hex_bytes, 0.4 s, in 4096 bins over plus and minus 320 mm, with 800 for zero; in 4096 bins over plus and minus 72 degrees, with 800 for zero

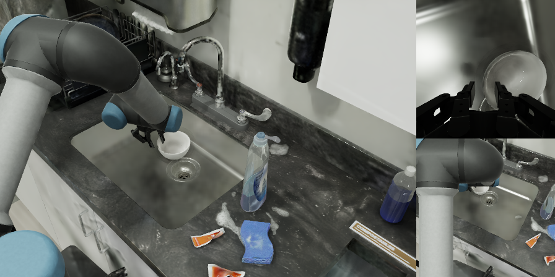R -179 973 1094, 18 98 9, 88 -20 42, 30. Camera 903, 0 66 75, 100 0 0

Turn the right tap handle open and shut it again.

6B087B680800800800A60
